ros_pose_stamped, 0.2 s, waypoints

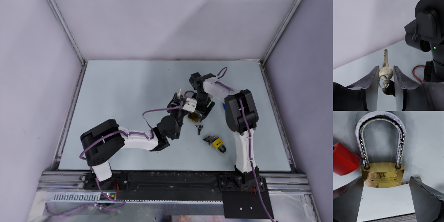R 340 -120 21, -4 -2 -100, -55 -83 4, 69. L 319 -19 240, 96 -21 16, -15 -93 -35, 19. Camera -186 26 966, 51 1 -86, 1 -100 0
right_pose: {position: {x: 0.3402, y: -0.1203, z: 0.0212}, orientation: {x: 0.957, y: -0.288, z: -0.016, w: 0.014}}
right_gripper: {position: 0.0686}
left_pose: {position: {x: 0.3190, y: -0.0188, z: 0.2398}, orientation: {x: -0.622, y: 0.184, z: -0.759, w: 0.055}}
left_gripper: {position: 0.0195}

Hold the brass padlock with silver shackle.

right_pose: {position: {x: 0.3458, y: -0.1192, z: 0.0175}, orientation: {x: 0.959, y: -0.284, z: -0.006, w: 0.008}}
right_gripper: {position: 0.0684}
left_pose: {position: {x: 0.3190, y: -0.0187, z: 0.2396}, orientation: {x: -0.622, y: 0.184, z: -0.759, w: 0.055}}
left_gripper: {position: 0.0000}
